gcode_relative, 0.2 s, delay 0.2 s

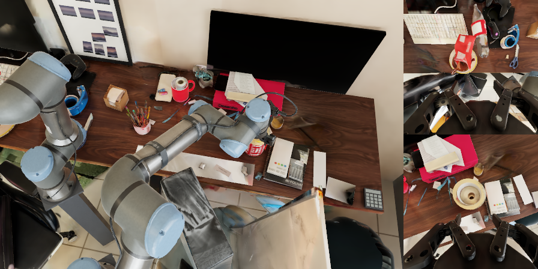R 758 -91 194, 24 12 -96, 47 -88 0, 79. L -104 633 360, -1 0 -100, 75 -66 0, 87. Camera 235 -535 1326, 27 43 -86, 86 -52 0

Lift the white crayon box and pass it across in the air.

T1 G91 G1 X12.8 Y-43.2 Z-26.8 A0.0 B-0.3 C4.5 S87.5
T2 G91 G1 X0.0 Y0.0 Z0.0 A0.0 B0.0 C0.0 S86.3
